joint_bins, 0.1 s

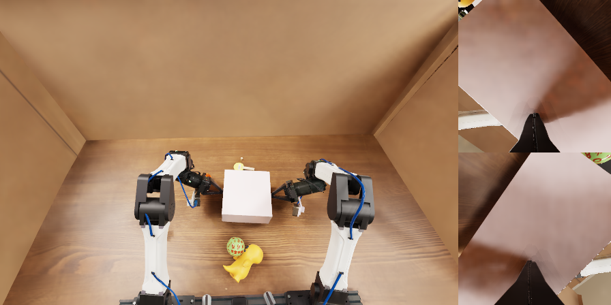R joints -9 127 84 -72 -65 111, 356 -153 90, -4 93 -38, -66 26 71, 0. L joints -5 136 103 -80 64 -108, 376 64 103, -25 -89 -39, 77 6 -63, 0. Camera -41 42 873, 62 -2 -78, -4 -100 0

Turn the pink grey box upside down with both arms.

128 129 126 133 128 129 0 128 129 126 132 128 127 0
